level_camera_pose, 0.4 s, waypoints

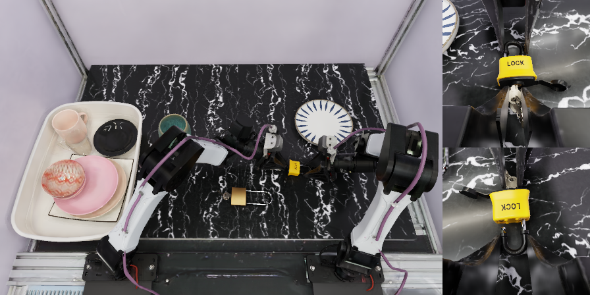R 262 944 480, -90 38 20, 22 -1 98, 32. L 181 933 495, 95 25 -19, -21 4 -98, 18. Camera 962, -2 86 51, 100 2 0
R565736370410538520522499598032 L545733374595525481479504402018

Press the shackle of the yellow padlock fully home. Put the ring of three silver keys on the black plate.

R564735369410541514520509598000 L545733374595525481480503402000
